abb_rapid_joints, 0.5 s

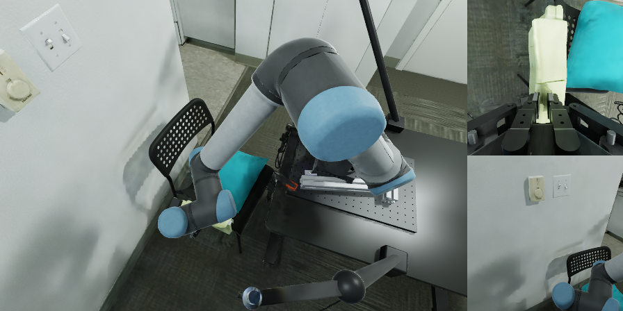R joints -143 -49 106 -133 -106 40, 382 370 -33, -2 -37 -93, 0 -93 37, 9. Camera 177 589 849, 20 -49 -85, -93 -38 0
MoveAbsJ [-143.0,-48.9,106.3,-133.0,-106.4,39.6], vmax, fine, tool0;
g_MoveTo 9.2;

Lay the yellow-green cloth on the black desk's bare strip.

MoveAbsJ [-144.5,-79.4,121.0,-129.6,-102.1,7.4], vmax, fine, tool0;
g_MoveTo 0.3;
